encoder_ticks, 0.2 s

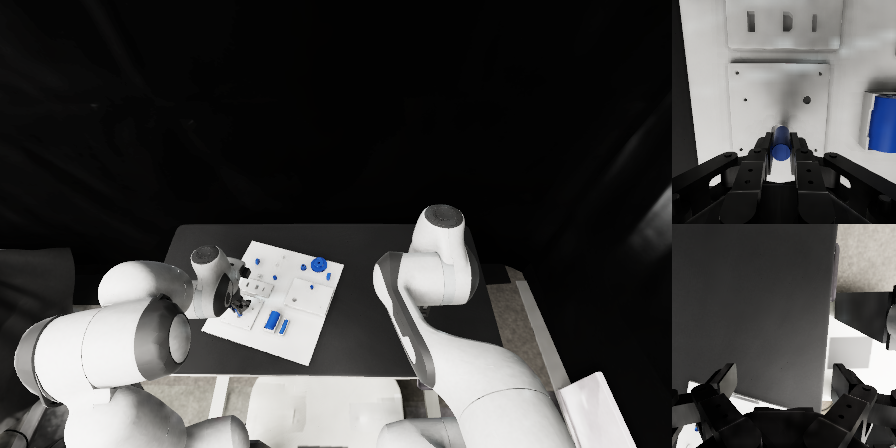R joints 0 -41 -1 -152 0 112 46, 334 -258 313, 0 0 -100, -100 3 0, 85. L joints 17 7 -13 -150 5 157 -26, 434 273 70, 0 0 -100, -33 -94 0, 15. Camera -62 -61 1132, 62 0 -79, -3 -100 -2
2046,1585,2039,314,2044,3324,2572,85,2241,2125,1901,341,2100,3831,1752,15

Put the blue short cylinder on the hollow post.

2046,1585,2039,314,2044,3324,2572,85,2245,2133,1906,338,2103,3842,1759,0
